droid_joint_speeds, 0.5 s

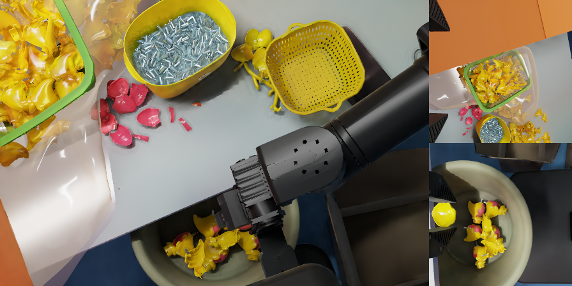R joints -93 -43 118 -139 17 12 73, 235 -67 57, 2 0 -100, 1 100 0, 37. L joints -25 138 12 -95 141 79 -3, 371 345 524, 52 -15 -84, -26 -97 2, 108. Camera 150 16 1026, 23 -8 -97, -34 -94 0

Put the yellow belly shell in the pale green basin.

[0.00, -0.01, 0.01, 0.00, 0.00, 0.00, -0.01, 1.00, 0.00, 0.00, 0.00, 0.00, 0.00, 0.00, 0.00, 0.00]
